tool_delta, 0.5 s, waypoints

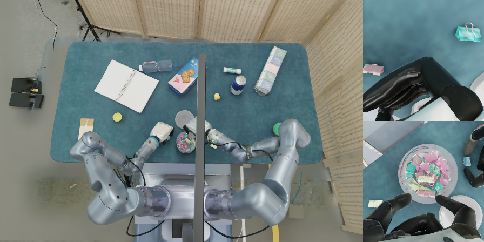R 49 1118 272, -18 95 -25, -81 0 58, 35, tips -3 102 111, -21 132 132, -26 79 87, -42 75 79, -59 69 77. L -67 1200 278, 26 95 -16, 55 -1 83, 29, tips 2 91 119, 21 119 145, 30 69 105, 44 68 91, 58 62 77. Camera 1207, 0 96 29, 100 0 0

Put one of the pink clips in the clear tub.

R463407509502500490510t500500500i500500500 L498498494501500500471t499503495i500496499
